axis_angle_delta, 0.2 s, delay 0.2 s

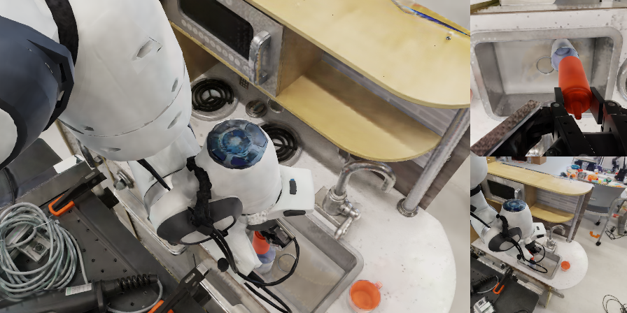R 518 -115 121, 17 0 -98, -2 100 0, 32. Camera 238 -348 898, 37 41 -83, 74 -67 0

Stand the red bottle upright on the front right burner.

position: 0.4 0.0 0.0; rotation: 0.66 -0.17 -0.73 0.2; gripper: 0.0
